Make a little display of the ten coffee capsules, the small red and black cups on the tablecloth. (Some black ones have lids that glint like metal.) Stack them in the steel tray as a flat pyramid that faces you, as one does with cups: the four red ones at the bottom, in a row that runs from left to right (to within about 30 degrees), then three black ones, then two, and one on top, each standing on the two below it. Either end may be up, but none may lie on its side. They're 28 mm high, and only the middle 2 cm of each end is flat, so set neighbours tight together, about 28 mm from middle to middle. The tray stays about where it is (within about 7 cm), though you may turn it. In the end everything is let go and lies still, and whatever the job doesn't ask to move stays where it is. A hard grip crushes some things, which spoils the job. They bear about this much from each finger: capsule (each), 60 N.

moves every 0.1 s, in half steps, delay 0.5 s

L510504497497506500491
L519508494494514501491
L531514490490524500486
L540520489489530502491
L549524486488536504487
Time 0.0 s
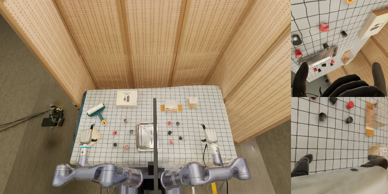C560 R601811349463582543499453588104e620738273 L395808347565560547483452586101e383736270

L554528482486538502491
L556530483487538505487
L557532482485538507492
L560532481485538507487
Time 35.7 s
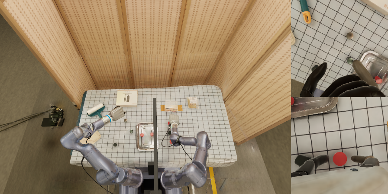C560 R544846383466594505515500599046e584760316 L438791378496600508589500546041e409696307

R500502500500500500479
R500502500500500500484
R500500500500500500493
R500500500500500500493
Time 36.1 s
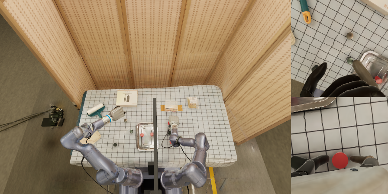C560 R544850383466594505515500599038e583763316 L438791378496600508589500546041e409696307

R500500500500500500493
R500494500
R500488500
R489468495500494500490
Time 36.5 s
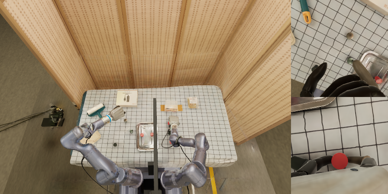C560 R544851383466594505515500599023e583763315 L438791378496600508589500546041e409696307

R477450491500490500490
R457452482500484500490
R445462473500480500490
R440470470500478500490
R442478471501478498490
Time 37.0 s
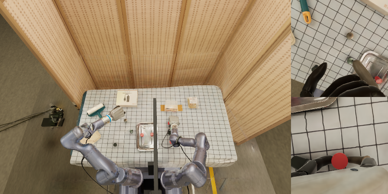C560 R544849382466594505514500599023e583762316 L438791378496600508589500546042e409696307

R438484470501476498490
R433488467500476500490
R453492476500484500490
R451496475500484500490
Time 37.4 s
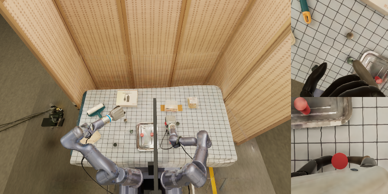C560 R535841378465594500502501600023e585757318 L438791378496600508589500546042e409696307

R444498472500480500490
R429498465500476500490
R451500475500484500490
R451504475500484500490
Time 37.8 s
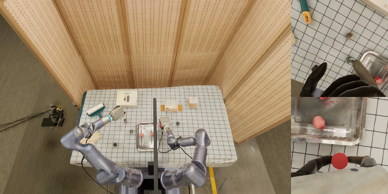C560 R523838372466594495487500599023e582756320 L438791378496600508589500546042e409696307

R444506472500480500490
R436508466500478500490
R453506476500484500490
R464508482500486500490
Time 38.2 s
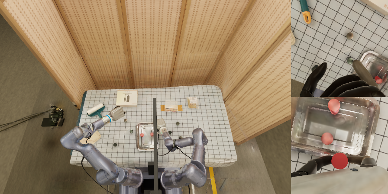C560 R512837367467594491475500597023e579756321 L438791378496600508589500546042e409696307

R470510486501488498490
R473510486501490498490
R476508488500492500490
R481508492500492500490
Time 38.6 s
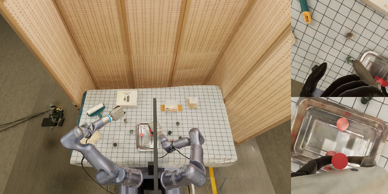C560 R502839361468594487463500593023e574758322 L438791378496600508589500546042e409696307

R485506494500494500490
R485504494500494500490
R485504494
R486504492500496500490
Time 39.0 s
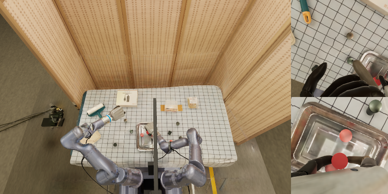C560 R496840359469594485456500590023e571759323 L438791378496600508589500546042e409696307

R489504495500496500490
R494502498
hold
hold
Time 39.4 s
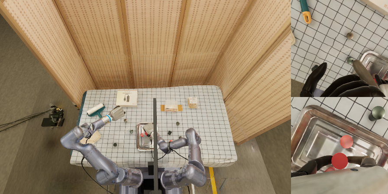C560 R493842357470594483453500588023e569759323 L438791378496600508589500546042e409696307

hold
hold
hold
R497512500
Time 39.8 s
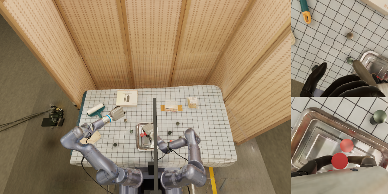C560 R491842356470594483451500587023e568760323 L438791378496600508589500546042e409696307

R497522500
R500522500
R503518500500500500506
R503516500
R501518498
R502514501
R503512500
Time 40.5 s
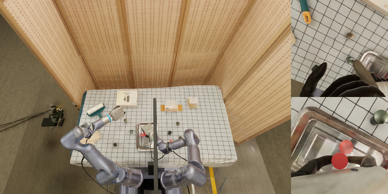C560 R491845357470594483450500587023e567761322 L438791378496600508589500546042e409696307

R503512500
R503510500500500500514
R502506501
R502502501500500500496
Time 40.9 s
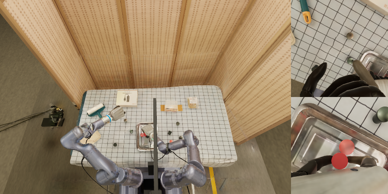C560 R491848357470594483450500587023e567763321 L438791378496600508589500546042e409696307

R501502498500500500495
R501502498500500500504
R503502500498502499505e494494505
R502500501500502500522e494492505
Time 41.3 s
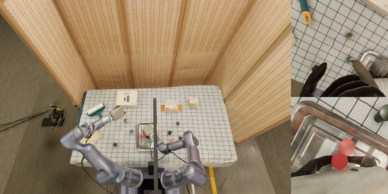C560 R491850357470594483450500587024e567765320 L438791378496600508589500546042e409696307

R500498503501500498521
R500498500500500500513
R500498500500500500505
hold
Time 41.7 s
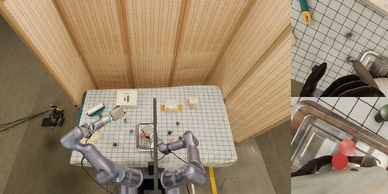C560 R491850356470594483450500587025e566765320 L438791378496600508589500546042e409696307

hold
hold
hold
hold
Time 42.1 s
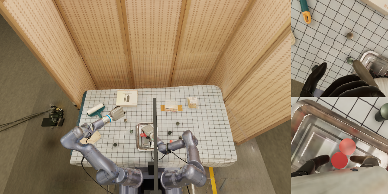C560 R491850357470594483450500587041e566764321 L438791378496600508589500546042e409696307

R500490500
R500478500
R514464498
R526456494
R549462490
R564470486
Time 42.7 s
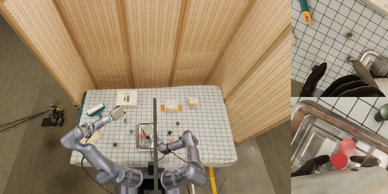C560 R491849356470594483450500587041e566763321 L438791378496600508589500546042e409696307

R565480485500498500500
R565486485
R570490481
R574492479
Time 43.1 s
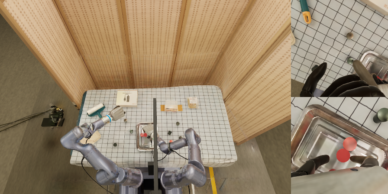C560 R494842355470594483450500587041e570759323 L438791378496600508589500546042e409696307

R544496487
R544500487
R557500482
R578504480500498497500
